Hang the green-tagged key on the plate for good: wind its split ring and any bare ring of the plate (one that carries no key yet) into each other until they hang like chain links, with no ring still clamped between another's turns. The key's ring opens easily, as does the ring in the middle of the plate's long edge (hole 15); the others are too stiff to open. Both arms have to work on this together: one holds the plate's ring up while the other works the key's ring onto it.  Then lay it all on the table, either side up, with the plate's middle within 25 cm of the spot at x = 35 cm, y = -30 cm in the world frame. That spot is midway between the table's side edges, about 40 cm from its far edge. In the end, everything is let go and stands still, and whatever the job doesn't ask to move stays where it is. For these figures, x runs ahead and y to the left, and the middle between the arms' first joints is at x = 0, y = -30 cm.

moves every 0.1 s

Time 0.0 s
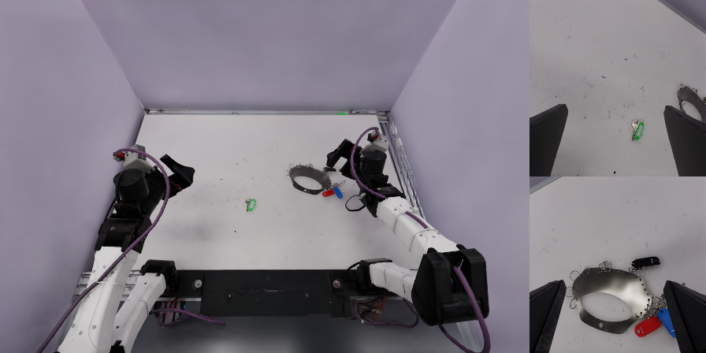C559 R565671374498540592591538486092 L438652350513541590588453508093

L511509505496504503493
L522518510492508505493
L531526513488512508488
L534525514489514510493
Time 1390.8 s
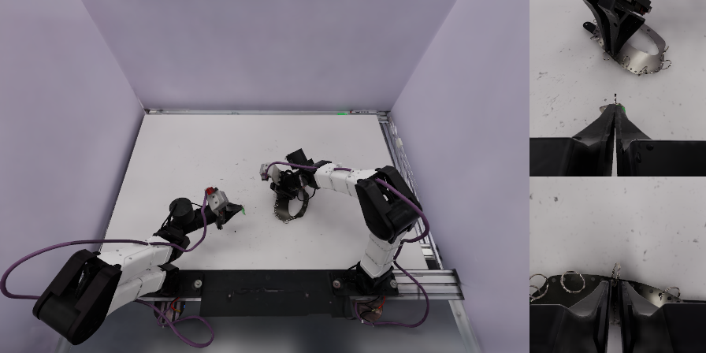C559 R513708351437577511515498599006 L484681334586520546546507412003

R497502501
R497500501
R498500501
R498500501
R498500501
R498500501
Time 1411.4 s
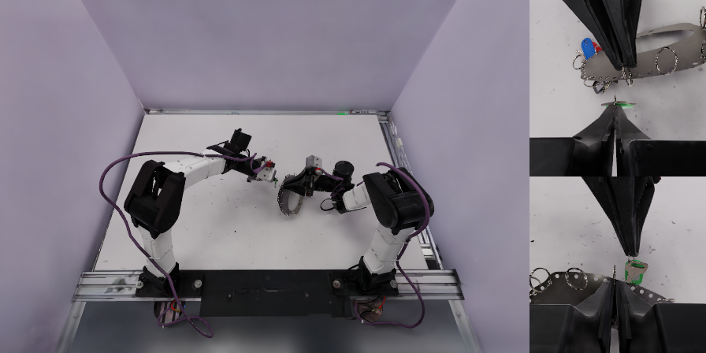C559 R517687352401504515515498599002 L513685359584552489464540416003

L506503496
L505504496
L505505495
L504505495
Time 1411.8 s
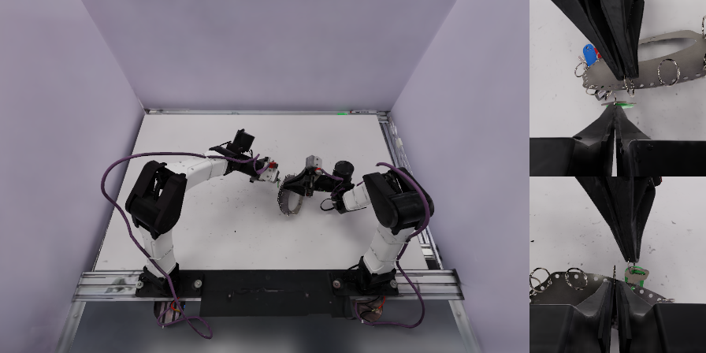C559 R517687352401504515515498599002 L516685359585552489464541417003

L502506495
L499506496
L497506497
L497507496
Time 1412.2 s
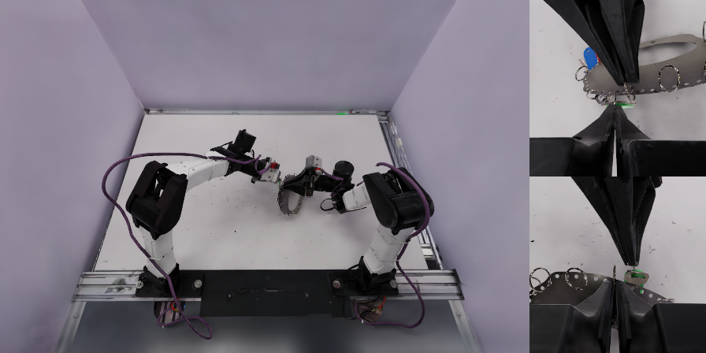C559 R517687352401504515515498599002 L517685358585552489464541417003

L497507496
L497505497
hold
hold
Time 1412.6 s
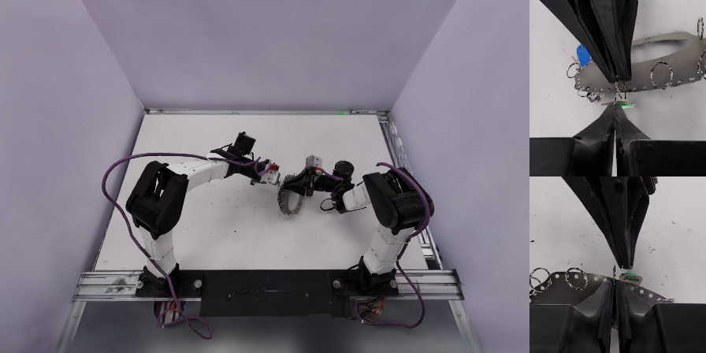C559 R517687352401504515515498599002 L516686357584553489464539415003

hold
hold
hold
hold
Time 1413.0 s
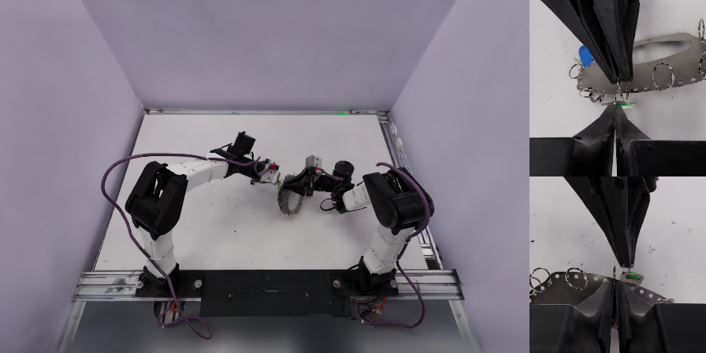C559 R517687352401504515515498599002 L516686358585552489464540416003

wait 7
L500501498
L500501497
L500500496
L501499497
L501497498
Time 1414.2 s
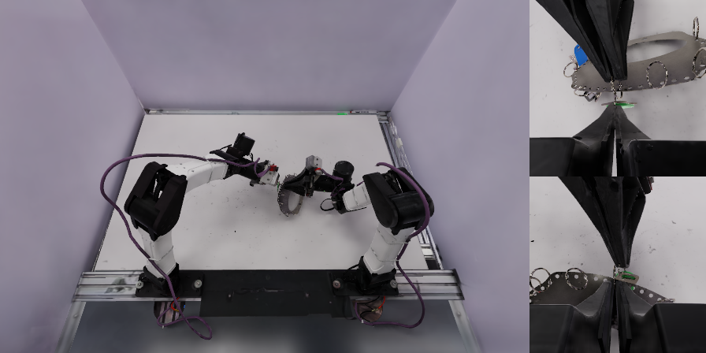C559 R517687352401504515515498599002 L516687357584553489464539415003

L502497499
L502498500
L503499500
L503499500
